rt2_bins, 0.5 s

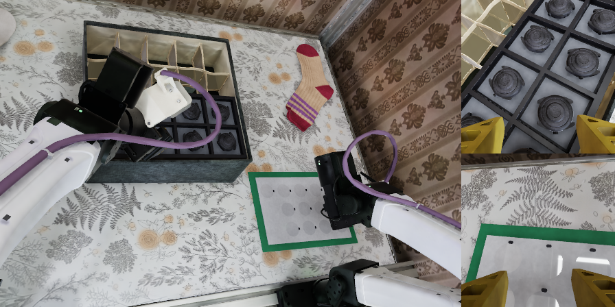R 191 -400 55, 22 -67 -71, -98 -13 -18, 45. L 327 52 155, 42 -58 -69, -85 -53 -7, 49. Camera 2 197 723, 39 -41 -82, -18 -91 38

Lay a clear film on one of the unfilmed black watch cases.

0 128 128 128 128 128 128 133 129 127 128 128 127 128 122
